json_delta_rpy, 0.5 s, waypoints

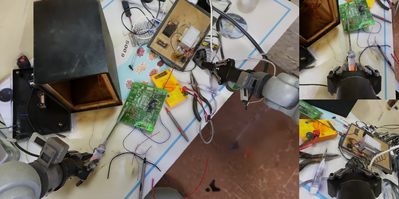R 639 -206 21, 64 54 -55, 76 -30 58, 0. L 311 172 55, 24 -29 -92, -57 -81 11, 26. Camera 252 8 754, 33 -1 -94, -4 -100 0

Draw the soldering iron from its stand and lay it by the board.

{"right": {"position": {"x": -1.9, "y": -0.8, "z": -3.1}, "rotation": {"roll": -0.3, "pitch": 0.5, "yaw": 0.0}}, "left": {"position": {"x": -7.3, "y": 13.0, "z": -16.5}, "rotation": {"roll": 1.3, "pitch": -1.0, "yaw": -1.4}, "grip": 0.00}}
